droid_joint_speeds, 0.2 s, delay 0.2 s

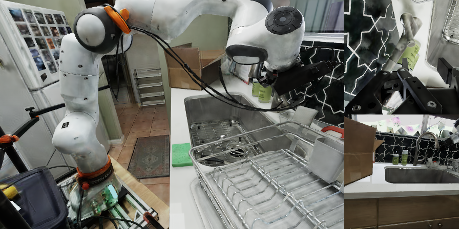R joints -32 18 -16 -93 63 124 -128, 617 -444 465, 76 16 -63, -53 71 -46, 48. Camera -113 -626 683, 60 67 -44, 70 -70 -11

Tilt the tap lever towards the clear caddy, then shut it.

[0.01, 0.09, 0.04, 0.06, 0.04, 0.04, -0.06, 0.45]
